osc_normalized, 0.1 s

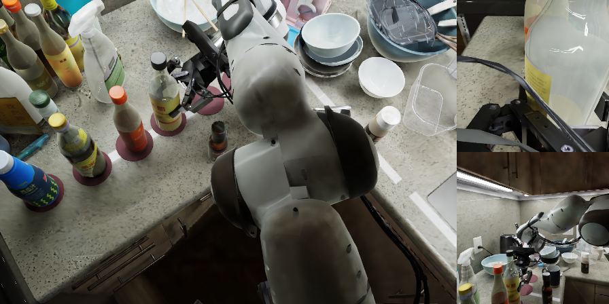R 587 281 97, -54 76 -37, 81 58 -1, 67. Camera 156 201 853, 37 -8 -92, -4 -100 7

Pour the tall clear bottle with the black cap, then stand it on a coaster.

[0.000, 0.000, 0.000, 0.004, 0.001, -0.004, 0.24]
